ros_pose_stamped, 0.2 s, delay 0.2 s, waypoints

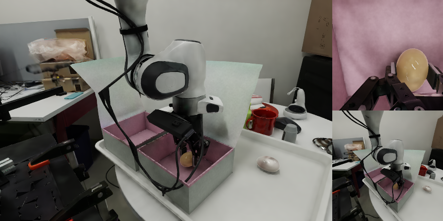R 482 -68 30, -1 1 -100, 3 100 1, 42. Camera 142 -382 390, 59 71 -39, 75 -66 -6
pose: {position: {x: 0.4820, y: -0.0685, z: 0.0297}, orientation: {x: -0.017, y: -1.000, z: -0.003, w: 0.003}}
gripper: {position: 0.0424}

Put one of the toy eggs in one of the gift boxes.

pose: {position: {x: 0.4828, y: -0.0693, z: 0.0301}, orientation: {x: -0.017, y: -1.000, z: -0.001, w: 0.003}}
gripper: {position: 0.0665}
